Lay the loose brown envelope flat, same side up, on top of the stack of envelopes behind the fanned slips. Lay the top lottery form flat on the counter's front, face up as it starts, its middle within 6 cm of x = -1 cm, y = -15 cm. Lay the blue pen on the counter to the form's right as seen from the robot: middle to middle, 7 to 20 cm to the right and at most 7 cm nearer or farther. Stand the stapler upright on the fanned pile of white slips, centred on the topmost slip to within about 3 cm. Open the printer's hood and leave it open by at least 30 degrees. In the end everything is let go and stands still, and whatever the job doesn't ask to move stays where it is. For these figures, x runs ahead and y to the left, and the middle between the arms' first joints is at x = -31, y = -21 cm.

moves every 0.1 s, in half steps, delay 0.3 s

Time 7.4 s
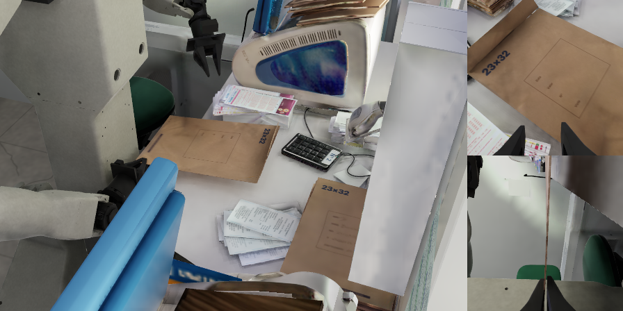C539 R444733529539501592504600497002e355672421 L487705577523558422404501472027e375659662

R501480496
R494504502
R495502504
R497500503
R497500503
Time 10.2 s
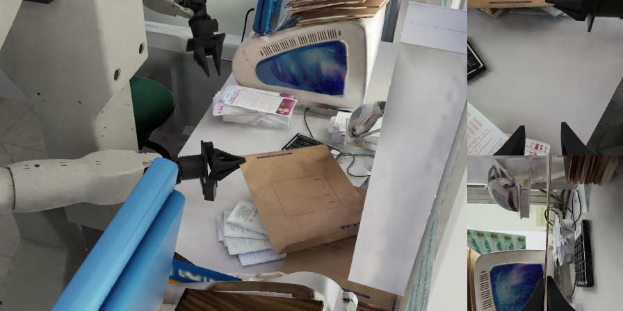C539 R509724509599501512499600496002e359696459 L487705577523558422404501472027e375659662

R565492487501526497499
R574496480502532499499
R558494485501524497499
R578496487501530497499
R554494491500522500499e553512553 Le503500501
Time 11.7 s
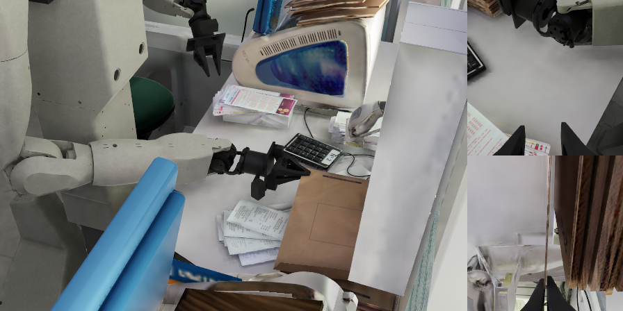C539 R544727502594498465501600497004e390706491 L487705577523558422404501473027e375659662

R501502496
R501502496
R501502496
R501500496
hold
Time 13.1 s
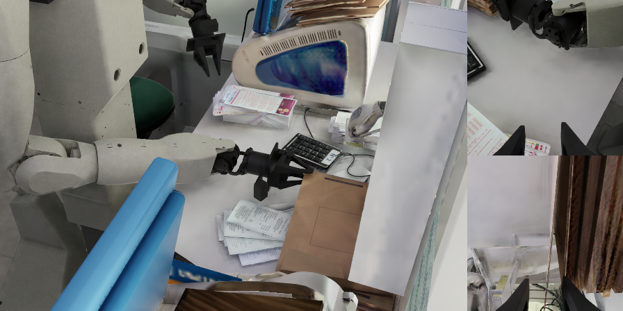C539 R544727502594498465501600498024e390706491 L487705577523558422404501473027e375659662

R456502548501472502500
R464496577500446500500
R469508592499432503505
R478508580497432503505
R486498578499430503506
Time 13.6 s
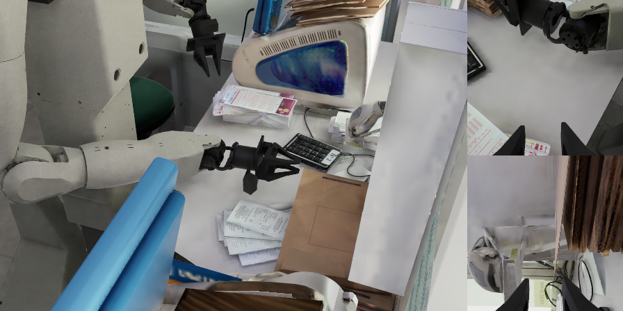C539 R537726512598498478502600500024e386705483 L487705577523558422404501473027e375659662

R491484580499430498500
R489488583499430498500
R486494586498430501500
R488498585499432503505
R491496582498434501505
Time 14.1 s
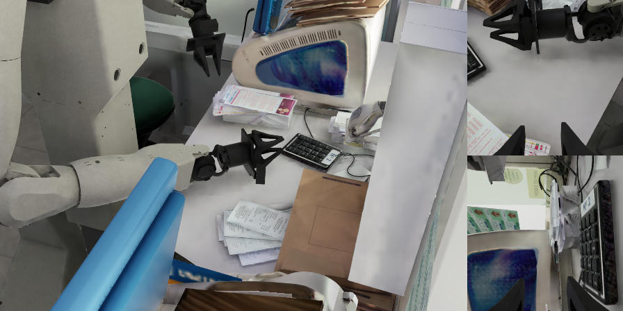C539 R529728538589501546499600499032e390702461 L487705577523558422404501473027e375659662

R496502578498438501500
R497506580498442501500
R503502550500468500500
R507494521499490498500
R501494504
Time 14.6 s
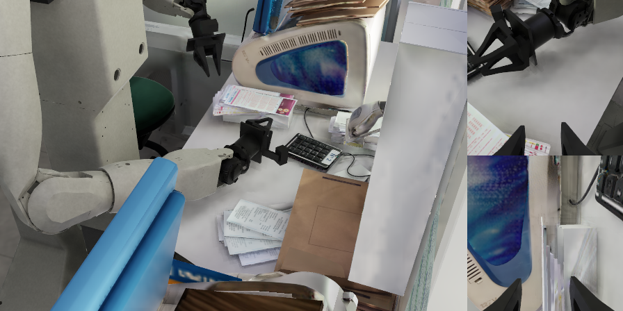C539 R523731559548504588497600497036e407698454 L487705577523558422404501473027e375659662

R494508500
R494508500
R494504502
R496504501
hold
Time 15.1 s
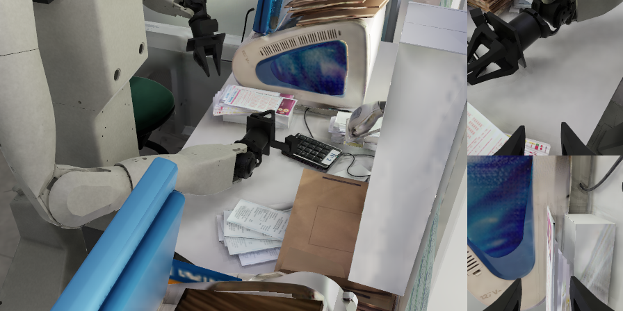C539 R525728562544503590499600497036e414697455 L487705577523558422404501473027e375659662

hold
hold
R507502512
R514502527
R517502534
R519494546
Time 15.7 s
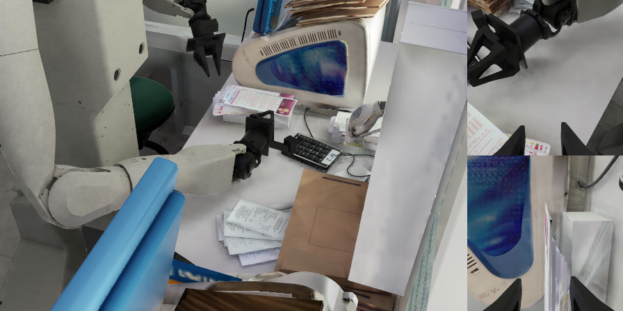C539 R525729562544504590499600496036e414698456 L487705577523558422404501473027e375659662

R521492546
R524492538
R516492522501502497464
R509492512502500499464e501504515
R503494503500500500479
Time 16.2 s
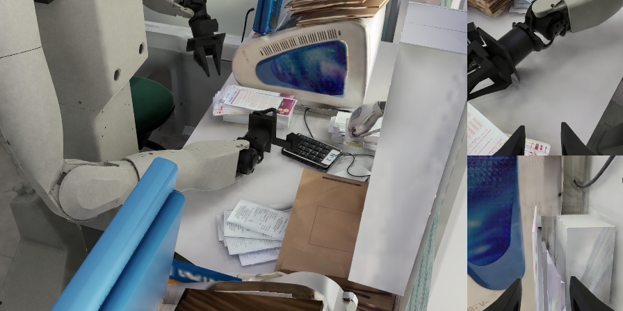C539 R527731570544504590498600497036e417699461 L487705577523558422404501473027e375659662

R504494501
R497490497
R494484494
R491472480
R488464466
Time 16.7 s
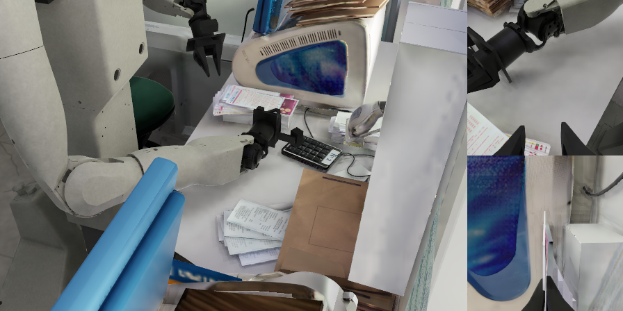C539 R530729572544504590499600497001e418699463 L487705577523558422404501473027e375659662

R494472472
R499492485
hold
R499496504
R499494504
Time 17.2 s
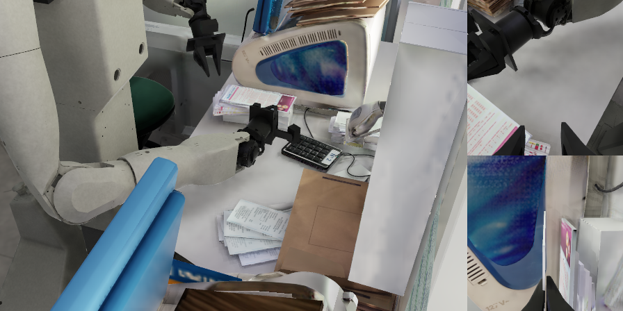C539 R528725566545504589499600496001e415698459 L487705577523558422404501473027e375659662

R499496504
R499496504
R501496502
hold
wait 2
R473502461487500505500
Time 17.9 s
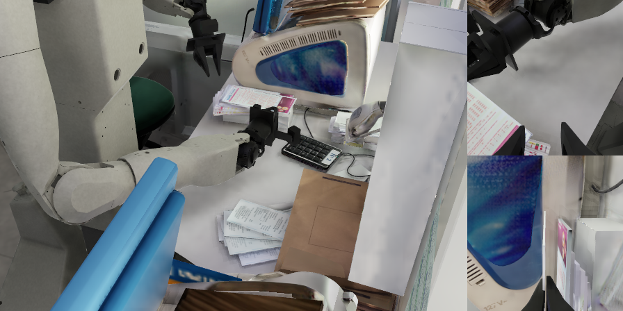C539 R527724567544504590499600496001e414698457 L487705577523558422404501473027e375659662

R447506424476502509500
R456504426483502506500
R456520407477506508500
R445518401472506512500e428480430
R428496401474502511500e418472426
R425508393472502512500
R428522394469502513500
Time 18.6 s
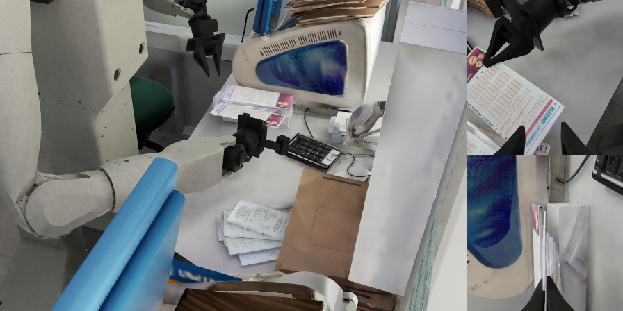C539 R517725551545524586491597478001e403694443 L487705577523558422404501473027e375659662

R435520398468504512500
R456522418472504510500e456468454
R468534435474502510500e469480473
R477548455474500511500
R478554463474498511500
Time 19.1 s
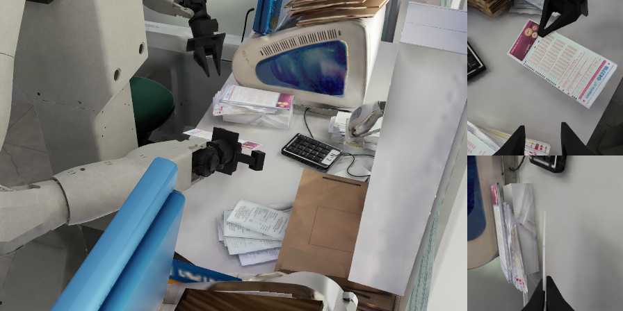C539 R501728527543550575481586453001e389686428 L487705577523558422404501473027e375659662

R491530476485500505522
R497510486494500502522
R500514483498500501516
R499524479
R495532474
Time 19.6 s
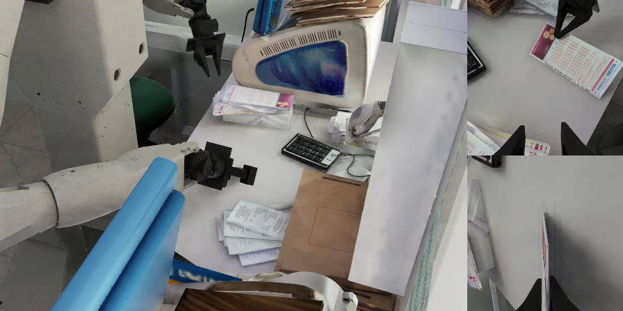C539 R496737521538564567475577441020e386684425 L487705577523558422404501473027e375659662

R491532469
R484520455
R474512441
R479508454e470482483
R493504475e482496496
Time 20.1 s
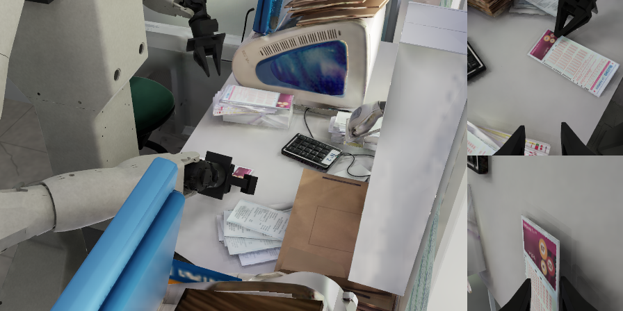C539 R496742516539563567476577441022e385683423 L487705577523558422404501473027e375659662

hold
R498500511
R498500505
hold
hold
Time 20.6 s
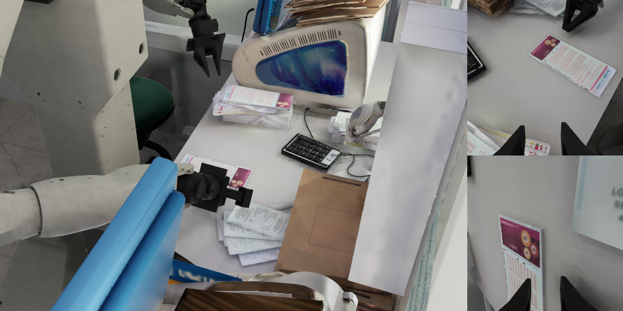C539 R493743509539565566475576440022e381680420 L487705577523558422404501473027e375659662

R491462476482510498500
R482420449463518497500
R459416415453520494511
R445450384447522496511
R434474364444526497516e432428452
R424478372444524499510e431430461
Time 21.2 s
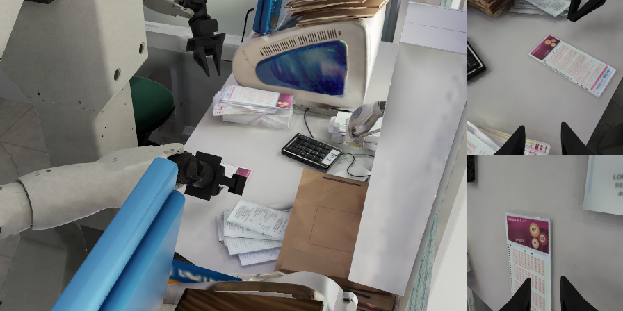C539 R491734504544573552471566431024e377676417 L487705577523558422404501473027e375659662

R420478380446524498515
R426474382445524496510
R438482382450522497511
R446496381461514493506
R465504426478508497500e393524564
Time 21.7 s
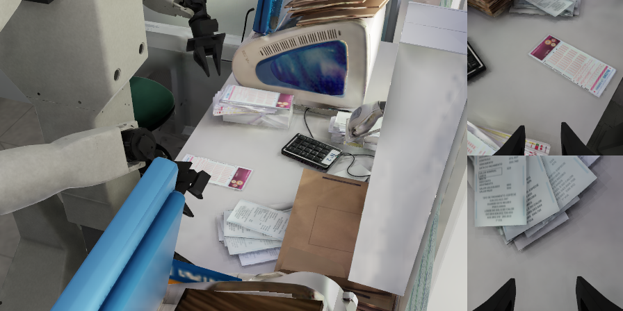C539 R474725469554584494453524415050e362659406 L487705577523558422404501473027e375659662

R490502478490502502500e395582608
R493504505496508506500e334694775
R475520473488514507500e332678771
R456534420475522507500e336646757
R450534403473524508500e352614726
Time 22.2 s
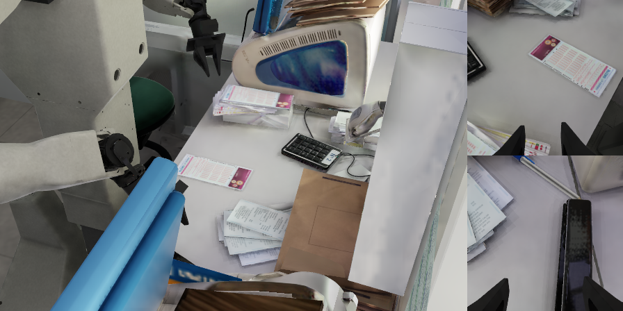C539 R471723454558578477451511414055e353654407 L487705577523558422404501473027e375659662

R442536404476524511500e374584692
R437538414479522514500e393560658
R440534434486518514500e418540621
R450530456491514510500e445522584
R469522486498508507500e471510542
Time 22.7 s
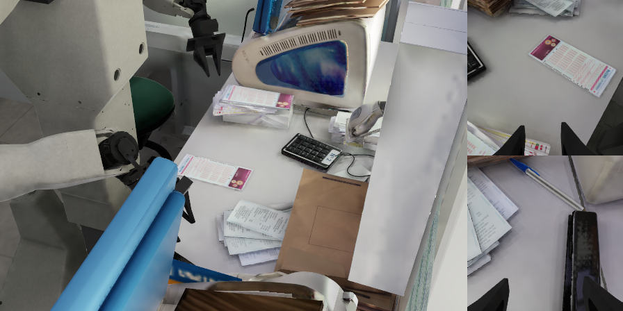C539 R472723450558575469448505415055e341669426 L487705577523558422404501473027e375659662

R487512505
R502496495
R506496494
R505496496
R505496496
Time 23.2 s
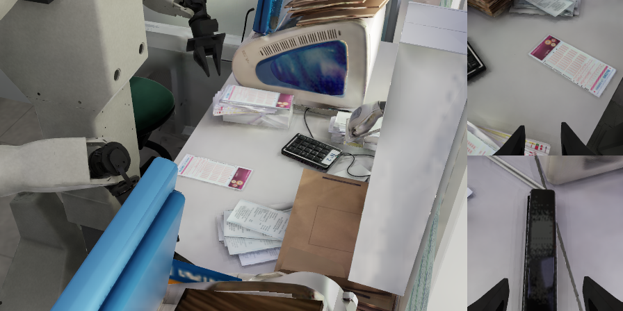C539 R464728445551578464442500418055e332673439 L487705577523558422404501473027e375659662

R501498497
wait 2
R511520494
R521540488
R529552485e515544552
R531552487e514550567
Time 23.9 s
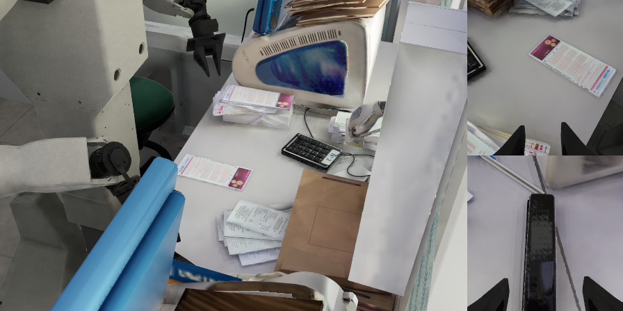C539 R465728444552577463442499418055e333674441 L487705577523558422404501473027e375659662

R522548496502502499488e510546569
R513544502504502501488
R506522500502500499464
R505506496500500500472e498516537
R501500497500500500484e494518549
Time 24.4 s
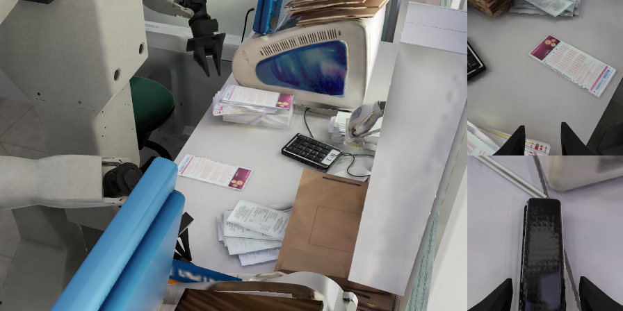C539 R471739442552577464442500418042e336682449 L487705577523558422404501473027e375659662

R499498503502502499485
R498484513502500499485
R499464509e494512543
R503450503e495518557
R504450505
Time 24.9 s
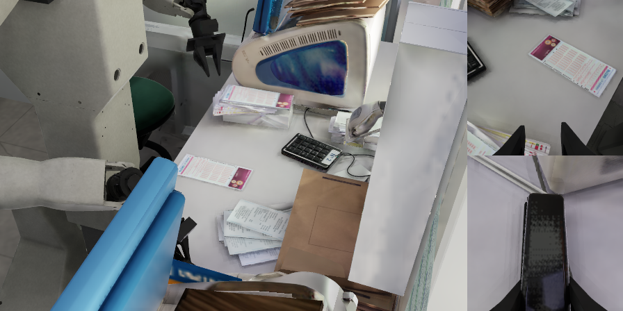C539 R472740442552577464443500418030e337685457 L487705577523558422404501473027e375659662

R503472514
R501488504e500506517
R500496494e499504515
R500496494
hold
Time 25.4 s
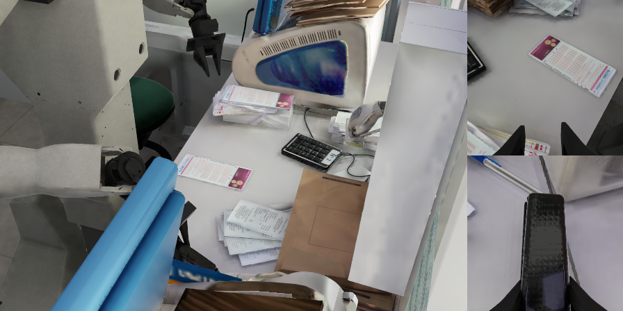C539 R472731443552577464443500418030e336686462 L487705577523558422404501473027e375659662

hold
hold
hold
hold
hold
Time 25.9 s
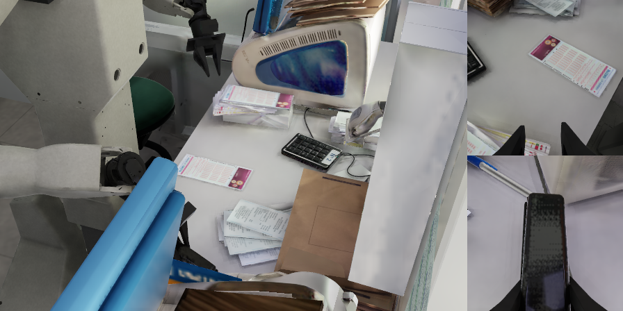C539 R472731442552577463443499418030e336686462 L487705577523558422404501473027e375659662

hold
R507488525500478500490
R511476549500454500490
R527476558500440500490
R542484546496438501490
R564492547496436501490e570458351
R580490545495434498490e598460348
